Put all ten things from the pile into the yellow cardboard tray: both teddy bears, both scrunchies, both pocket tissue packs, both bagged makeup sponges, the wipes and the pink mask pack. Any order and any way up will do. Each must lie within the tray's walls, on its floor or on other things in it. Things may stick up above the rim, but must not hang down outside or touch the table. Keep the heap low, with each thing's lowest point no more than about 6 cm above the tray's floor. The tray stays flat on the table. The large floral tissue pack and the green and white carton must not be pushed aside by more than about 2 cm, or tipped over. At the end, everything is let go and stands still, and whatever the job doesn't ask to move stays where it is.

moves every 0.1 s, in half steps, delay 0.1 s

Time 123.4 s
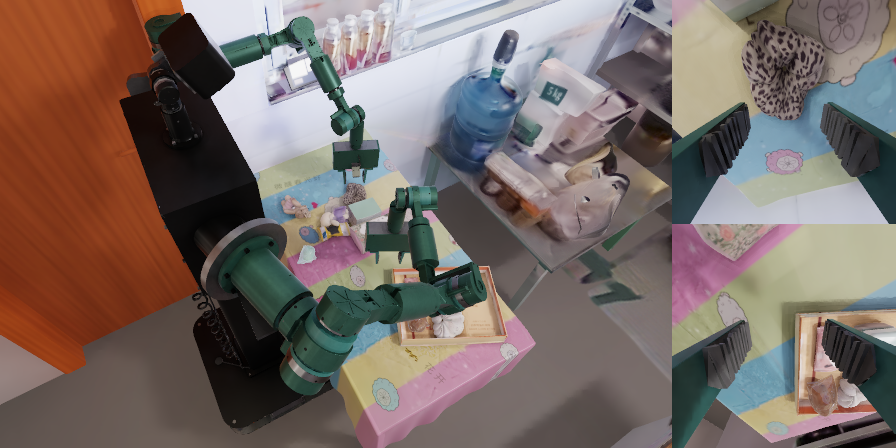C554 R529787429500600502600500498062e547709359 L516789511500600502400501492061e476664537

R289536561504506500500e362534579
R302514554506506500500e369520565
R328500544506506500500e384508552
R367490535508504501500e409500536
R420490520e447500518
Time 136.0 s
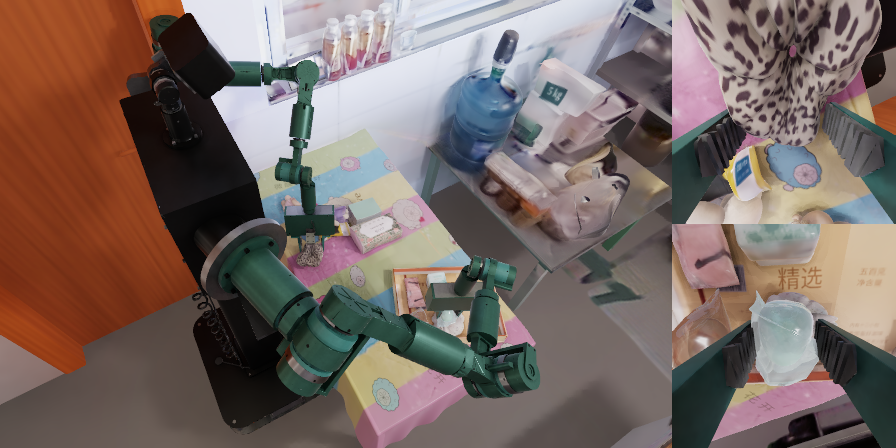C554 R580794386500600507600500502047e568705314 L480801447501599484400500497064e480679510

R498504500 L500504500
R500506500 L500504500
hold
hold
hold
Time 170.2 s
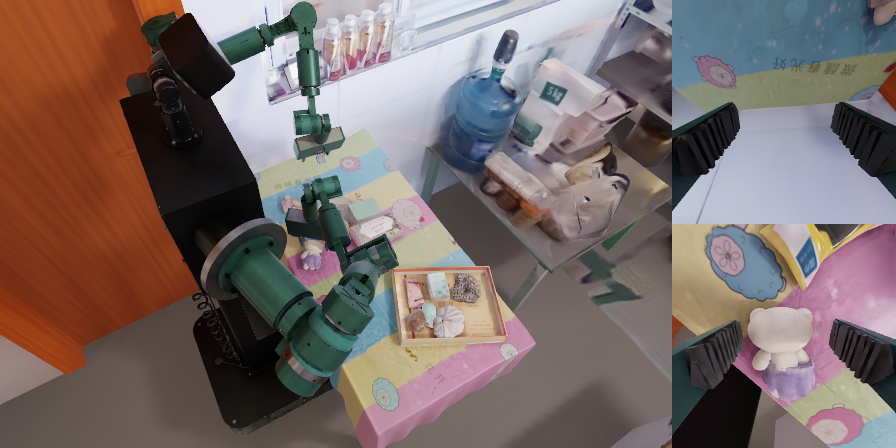C554 R483798448502599510598500478076e511715378 L481767520485587546406502465079e478650529

R500510502
R500508500e504494504
R500506500
R500506500
R500506502
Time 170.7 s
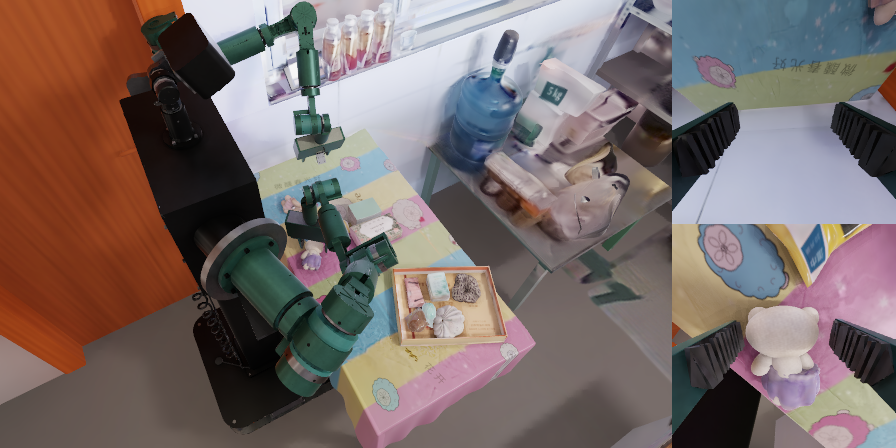C554 R482800448502599510598500478076e511715378 L481767520485587546406502465079e478650529

R500506502
R500504500
R500504500
R500504500
R500504500
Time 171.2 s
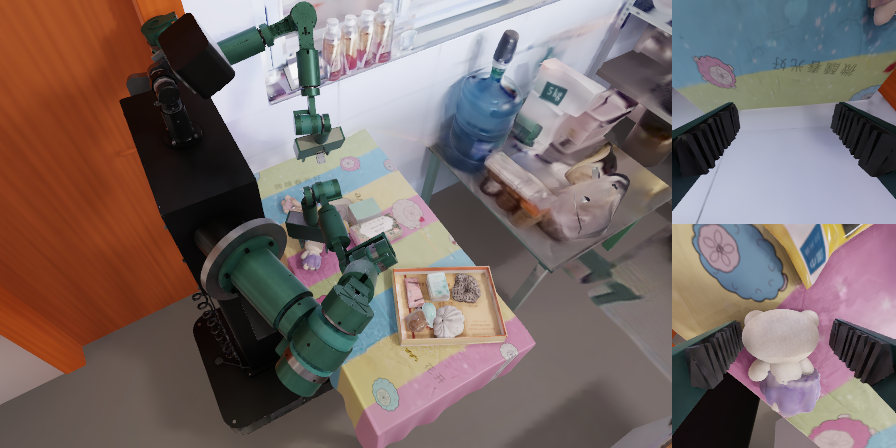C554 R483801448502599510598500478076e511715378 L481767520485587546406502465079e478650529

R500504502
R500506502
R500506500
R500504500
R500504500
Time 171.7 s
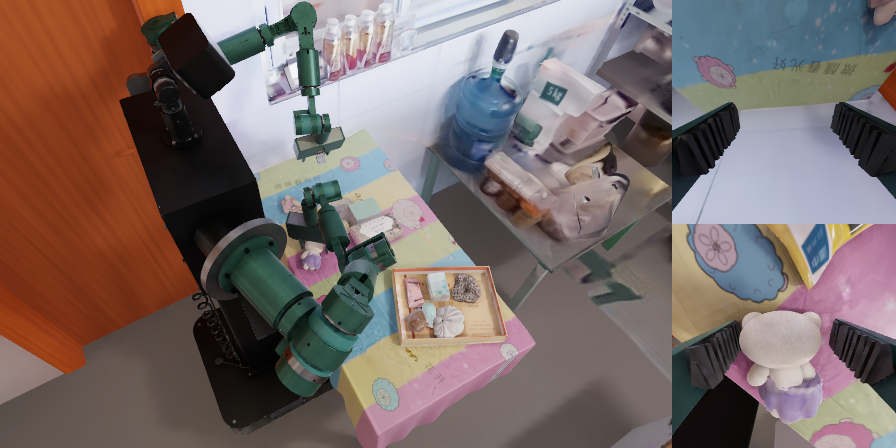C554 R483802448502599510598500478076e510715378 L481767520485587546406502465079e478650529

hold
hold
hold
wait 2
R500502500500500500460
R500502500500500500460
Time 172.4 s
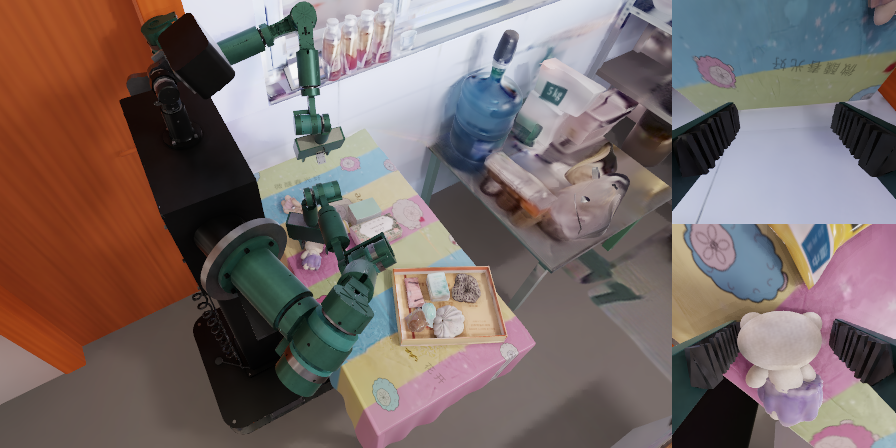C554 R483803448502599510598500478067e510715378 L481767520485587546406502465079e478650529

R500500500500500500460
R500500500500500500460
R500500500500500500460
R500500500500500500460
R500500500500500500460
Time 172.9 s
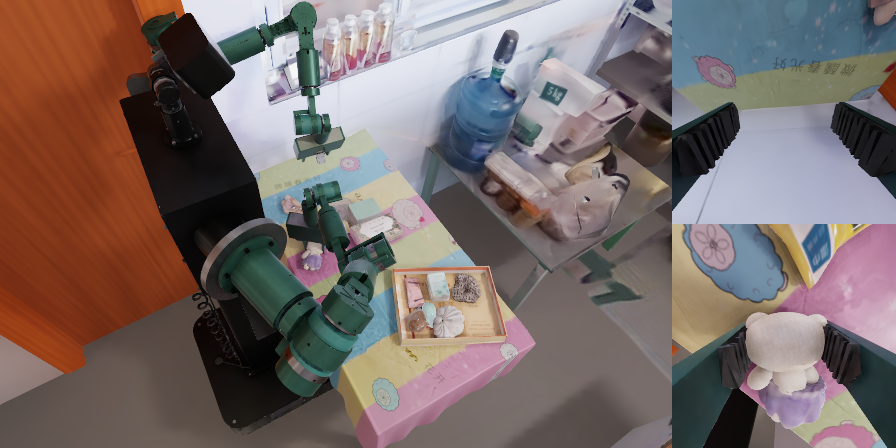C554 R483803448502599510598500478051e511715378 L481767520485587546406502465079e478650529

R500476500
R500450500
R514426495
R531412486
R556418478
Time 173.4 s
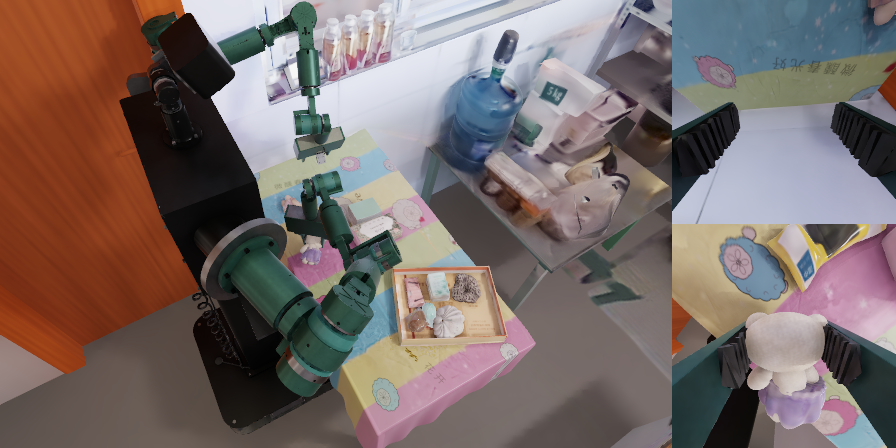C554 R485788447502599510598500479051e517713377 L481767520485587546406502465079e478650529

R570426471
R578430467
R574428469
R574430469
R574430469
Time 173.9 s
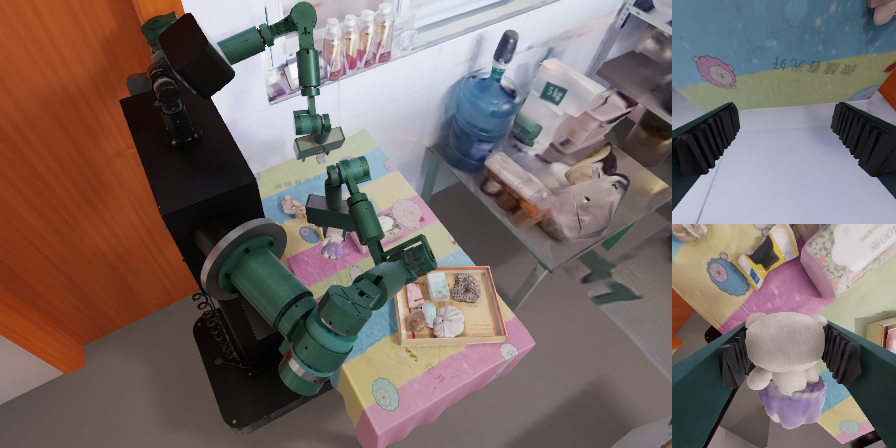C554 R503769439502599510598501478051e533710373 L481767520485587546406502465079e478650529

R543460481
R512490495
Re506492500
Re506492500
hold
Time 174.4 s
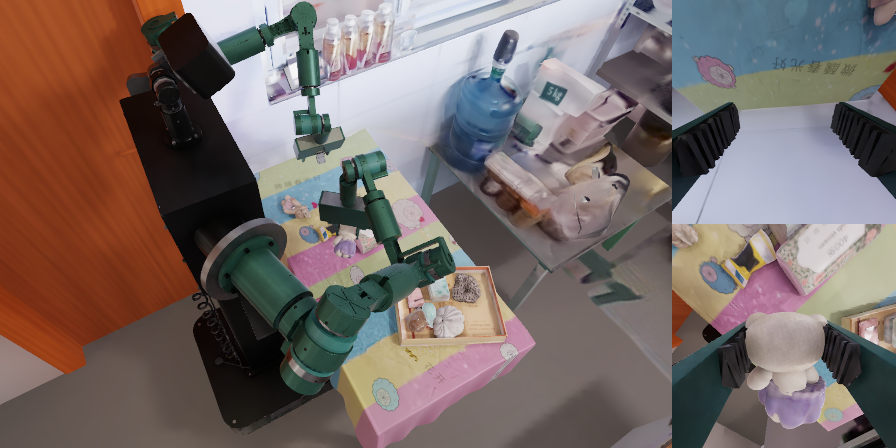C554 R508764436502599510598500479051e540707371 L481767520485587546406502465079e478650529

hold
hold
hold
R506502498e504498498
R522510496498498502490e511500491
R545520493496494502490e521500481
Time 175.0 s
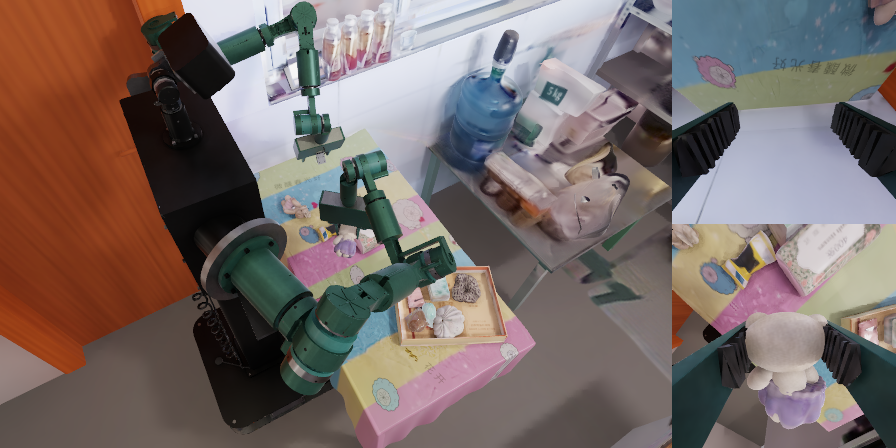C554 R510764436501600510598501479051e542706369 L481767520485587546406502465079e478650529

R565530487494492502490e530500474
R586536480494492504490e539500465
R602540475496492504490e545500455
R619542468496492504490e548498447
R629542459496490504490e550494443
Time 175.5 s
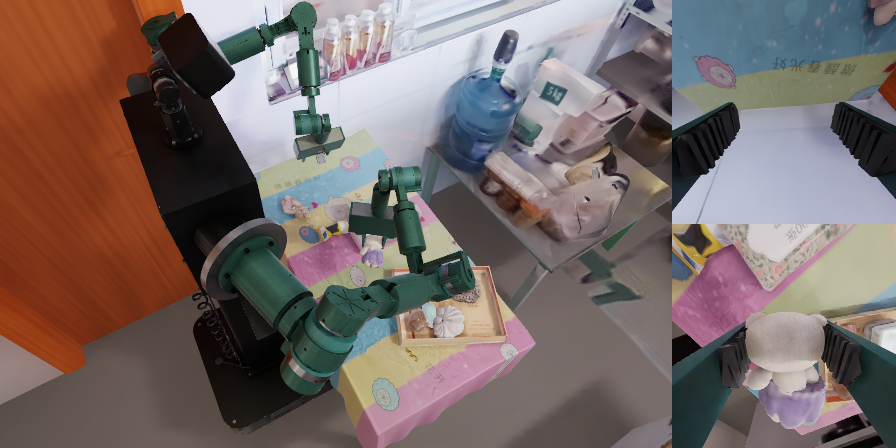C554 R534774431498600505599503489051e551706360 L481767520485587546406502465079e478650529

R640540450498492504490e551492437
R646534442500492502490e551490433
R649530436502492500490e547486431
R647524430504494500490e545484431
R644516426504496498490e539482433
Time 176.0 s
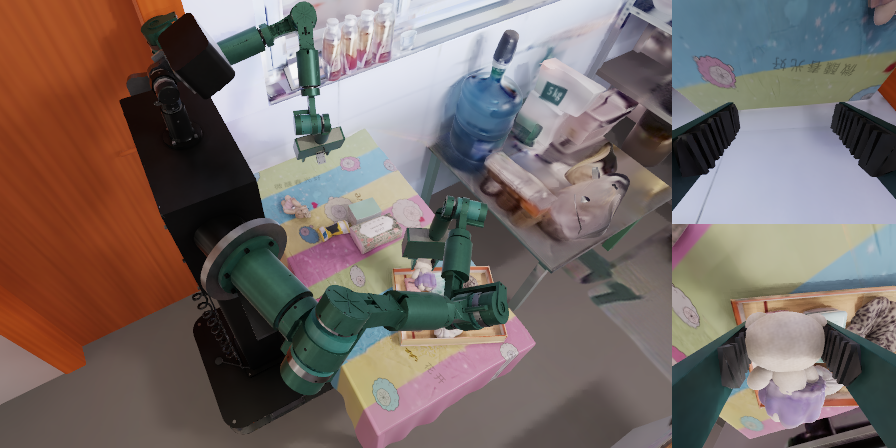C554 R571783415495600505600505499051e563703344 L481767520485587546406502465079e478650529

R636510423504496496490e535482436
R623506426504496494490e528482442
R609502431504496494490e524482448
R586498440504498494490e519484457
R563496454e512490467
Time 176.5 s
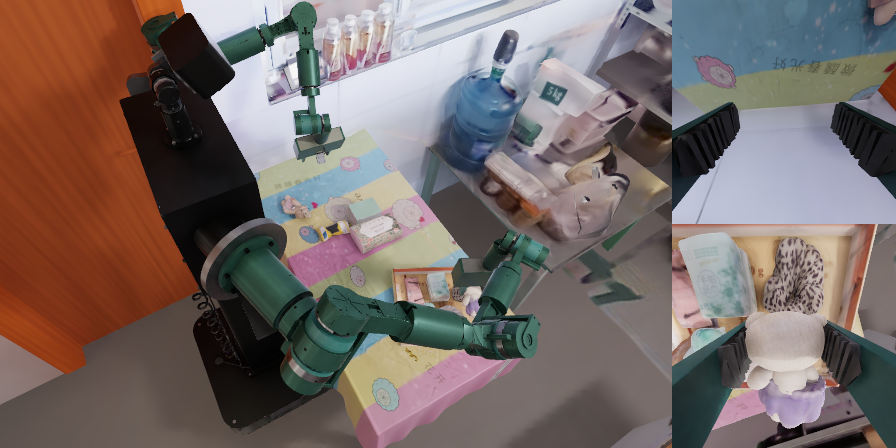C554 R602784397499600509600500503050e570699330 L481767520485587546406502465079e478650529

R538498473502500498490e507494482
R515500491e503498492
hold
hold
hold
